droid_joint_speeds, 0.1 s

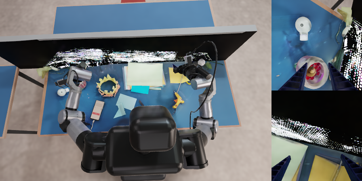R joints -23 -38 -10 -106 -47 67 -96, 542 -310 228, 80 23 -55, 27 -96 -1, 103. L joints -42 48 -13 -79 16 99 -33, 467 506 163, 16 60 -79, 87 29 40, 45. Camera 47 25 1209, 29 0 -96, -4 -100 -1

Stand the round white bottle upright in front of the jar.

[0.00, 0.00, 0.00, 0.00, 0.00, 0.00, 0.00, 0.00, 0.45, 0.08, 0.12, -0.25, -0.07, -0.27, -0.18, 0.55]
